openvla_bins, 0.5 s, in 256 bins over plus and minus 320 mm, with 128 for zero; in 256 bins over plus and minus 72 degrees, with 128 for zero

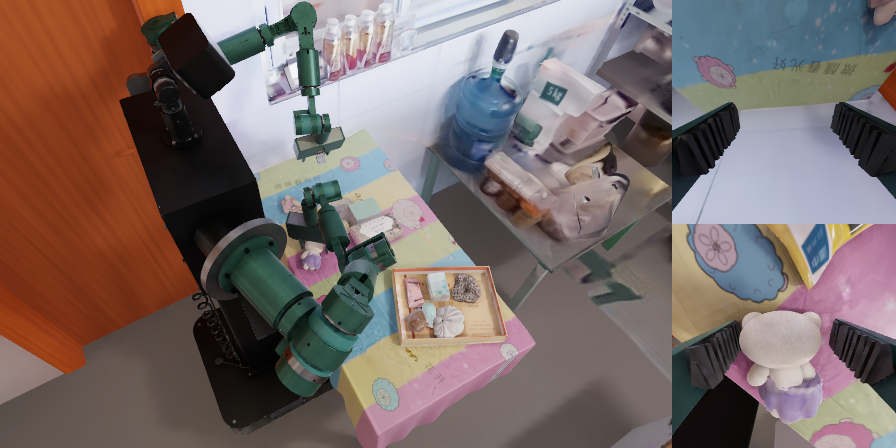R -68 75 1428, 2 50 86, 98 18 -13, 75. L -73 -236 1484, -15 14 98, -94 30 -19, 79. Camera 1230, 0 -58 -81

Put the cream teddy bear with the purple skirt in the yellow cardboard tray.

128 128 128 128 128 128 223 128 128 128 128 128 128 255
